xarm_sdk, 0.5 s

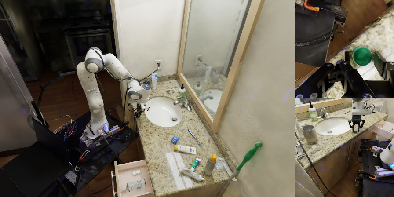R 208 265 17, -22 -8 -97, -22 97 -3, 45. Camera 1041 -589 1211, -49 58 -64, 76 64 0
arm.set_servo_cartesian([208.1, 264.9, 16.5, -178.5, -13.2, -167.5])
arm.set_gripper_position(430)

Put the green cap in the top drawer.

arm.set_servo_cartesian([205.3, 264.7, 14.9, -180.0, -13.1, -166.8])
arm.set_gripper_position(421)
